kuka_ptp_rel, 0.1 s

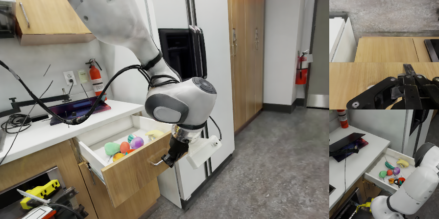R joints -25 34 11 -122 36 141 -137, 515 -38 87, -2 50 -87, -100 -2 1, 0. Camera 185 -437 458, 62 73 -29, 72 -68 -15

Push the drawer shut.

PTP_REL {A1 0.09, A2 -0.03, A3 -0.07, A4 -0.01, A5 0.09, A6 -0.01, A7 -0.05}
GRIP(0.0)
